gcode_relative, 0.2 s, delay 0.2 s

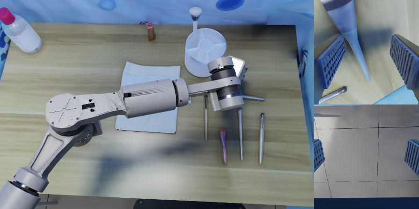R 394 -415 131, -1 2 -100, 100 -3 -1, 81. L 549 -93 43, 26 -31 -91, 86 -35 36, 49. Camera 235 92 768, 33 7 -94, 6 -100 -5

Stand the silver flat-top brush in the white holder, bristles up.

T2 G91 G1 X-5.3 Y0.4 Z3.8 A-1.0 B6.8 C3.5 S49.5
